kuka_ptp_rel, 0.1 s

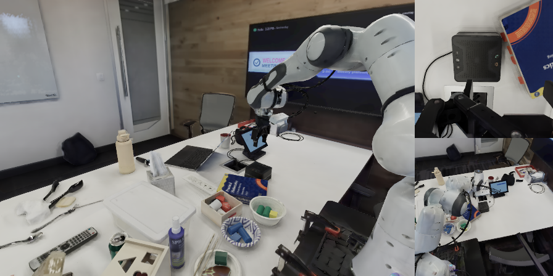R joints -39 45 3 -85 -3 130 -35, 576 -429 231, 0 0 -100, 2 100 0, 87. Camera 89 532 647, 63 -70 -35, -74 -68 2

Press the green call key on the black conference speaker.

PTP_REL {A1 0.00, A2 -0.01, A3 0.02, A4 -0.04, A5 -0.02, A6 0.05, A7 0.02}
GRIP(87.7)
